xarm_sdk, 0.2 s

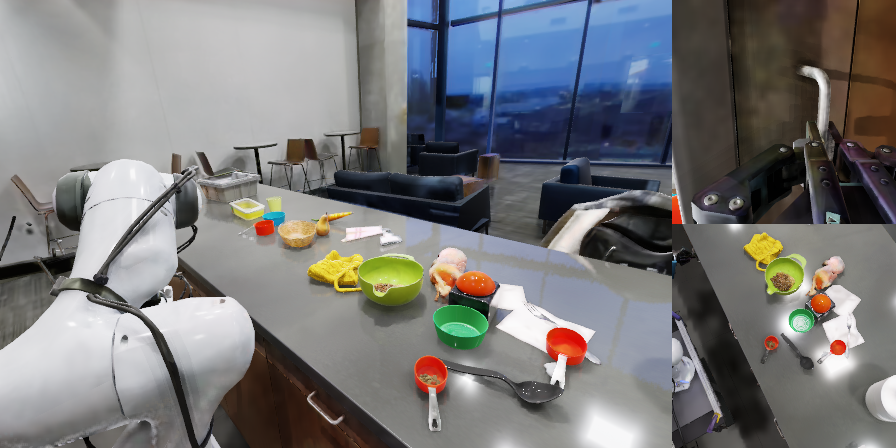R 310 582 -98, 87 -3 -48, -48 2 -88, 9. Camera -22 -364 526, 64 69 -33, 72 -70 -7
arm.set_servo_cartesian([310.3, 581.8, -98.0, -118.9, 0.3, -92.2])
arm.set_gripper_position(84)

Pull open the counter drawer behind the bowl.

arm.set_servo_cartesian([238.5, 583.6, -99.8, -120.0, -0.1, -91.7])
arm.set_gripper_position(0)
